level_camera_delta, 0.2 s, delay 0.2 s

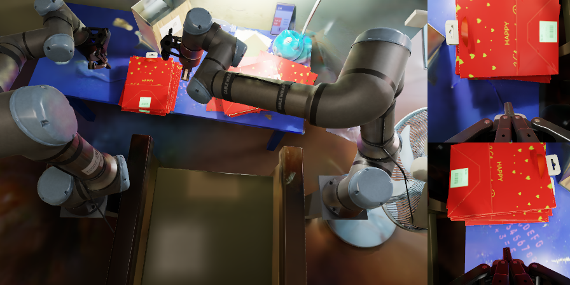R -109 968 586, -21 98 4, 17 0 99, 0. L -408 973 629, 21 98 -3, -13 0 -99, 0. Camera 1258, 0 95 31, 100 0 0

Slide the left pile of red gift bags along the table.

R486509499500498500500 L503507502500503501500
